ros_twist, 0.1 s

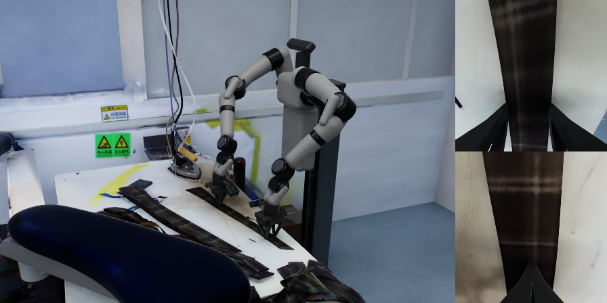R 389 93 14, 1 1 -100, 96 27 1, 0. L 299 389 12, 0 -1 -100, -98 -21 1, 37. Camera 918 1636 837, -32 -88 -34, -94 34 0

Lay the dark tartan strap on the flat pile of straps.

right_twist: {linear: {x: 0.001, y: 0.004, z: 0.000}, angular: {x: -0.02, y: -0.01, z: 0.01}}
right_gripper: {position: 0.000}
left_twist: {linear: {x: -0.006, y: -0.002, z: 0.000}, angular: {x: 0.00, y: 0.00, z: 0.00}}
left_gripper: {position: 0.000}
